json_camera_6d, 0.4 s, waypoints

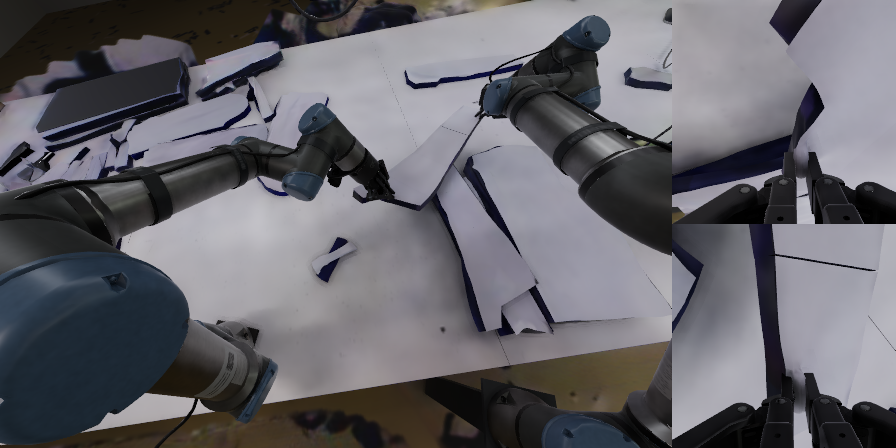R 491 -371 806, -16 11 98, -75 -66 -5, 10. L 155 -86 685, 65 43 63, 22 -90 38, 9. Camera 763, -10 -47 -88
{"right": {"position": [0.491, -0.371, 0.806], "rotation": [-0.644, 0.741, -0.192, -0.747, -0.663, -0.050], "gripper": 0.010}, "left": {"position": [0.155, -0.086, 0.685], "rotation": [-0.727, 0.106, 0.679, 0.222, -0.899, 0.379], "gripper": 0.009}}

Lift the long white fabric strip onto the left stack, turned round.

{"right": {"position": [0.474, -0.343, 0.792], "rotation": [-0.369, 0.881, -0.296, -0.889, -0.427, -0.164], "gripper": 0.000}, "left": {"position": [0.253, 0.019, 0.615], "rotation": [-0.759, 0.343, 0.553, -0.103, -0.902, 0.419], "gripper": 0.000}}
